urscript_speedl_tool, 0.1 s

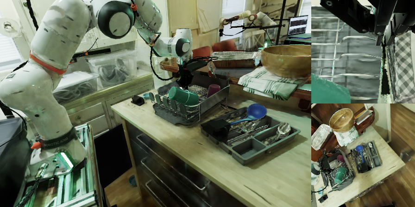R 140 399 945, 1 100 0, 77 -1 64, 8. Camera 496, -5 44 89, 99 11 0

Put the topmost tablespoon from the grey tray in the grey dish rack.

speedl(in_tool([0.000, 0.000, 0.000, 0.00, 0.00, 0.00]), a=5)
rq_move(248)
